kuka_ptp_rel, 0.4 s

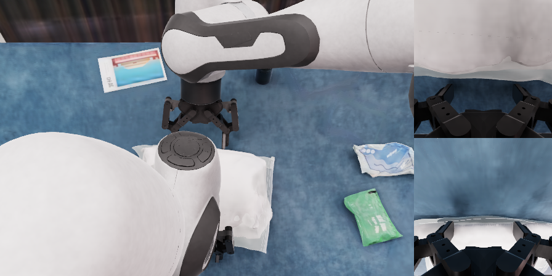R joints -19 54 48 -97 -26 109 -3, 502 -10 28, -47 3 -88, -8 -100 0, 85. L joints -68 13 26 -154 -27 156 -58, 285 14 12, -14 2 -99, -7 -100 -1, 85. Camera 81 -6 817, 48 -2 -88, -4 -100 0

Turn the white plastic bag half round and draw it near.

R: PTP_REL {A1 0.10, A2 0.14, A3 0.01, A4 0.23, A5 -0.17, A6 -0.15, A7 0.13}
L: PTP_REL {A1 -0.07, A2 -0.10, A3 0.05, A4 -0.04, A5 0.36, A6 0.23, A7 -0.28}
L: GRIP(84.5)
